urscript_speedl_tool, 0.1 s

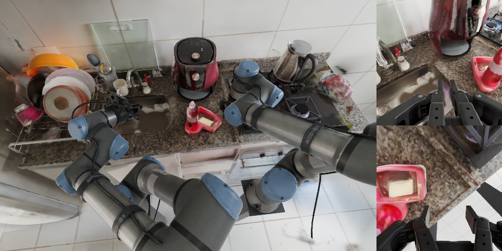R 191 813 524, -7 99 -8, 78 0 -62, 58. L -243 707 527, 40 57 72, 87 1 -50, 13. Camera 968, -2 86 51, 100 2 0

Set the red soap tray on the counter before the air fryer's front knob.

speedl(in_tool([0.021, 0.116, -0.145, -0.02, 0.01, -0.01]), a=5) # right
rq_move(12) # right
speedl(in_tool([0.000, 0.000, 0.000, 0.00, 0.00, 0.00]), a=5) # left
rq_move(219) # left
